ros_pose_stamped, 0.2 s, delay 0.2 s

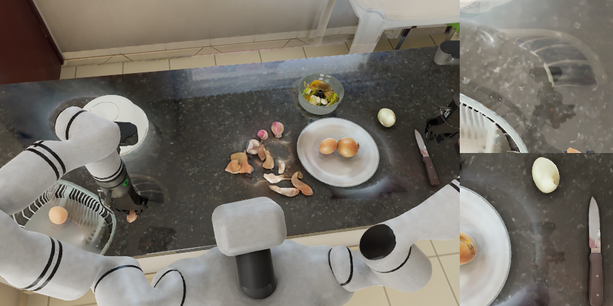R 273 -478 163, 0 -1 -100, -12 -99 1, 20. L 208 246 100, 0 1 -100, -18 -98 -1, 18. Camera -137 69 883, 52 -7 -85, -13 -99 0
right_pose: {position: {x: 0.2725, y: -0.4780, z: 0.1631}, orientation: {x: 0.998, y: -0.062, z: -0.002, w: 0.003}}
right_gripper: {position: 0.0197}
left_pose: {position: {x: 0.2078, y: 0.2463, z: 0.0996}, orientation: {x: -0.996, y: 0.093, z: -0.001, w: 0.005}}
left_gripper: {position: 0.0177}

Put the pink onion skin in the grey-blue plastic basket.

right_pose: {position: {x: 0.2726, y: -0.4781, z: 0.1632}, orientation: {x: 0.998, y: -0.062, z: -0.002, w: 0.003}}
right_gripper: {position: 0.0201}
left_pose: {position: {x: 0.2009, y: 0.3092, z: 0.0986}, orientation: {x: -0.996, y: 0.088, z: 0.000, w: 0.003}}
left_gripper: {position: 0.0000}
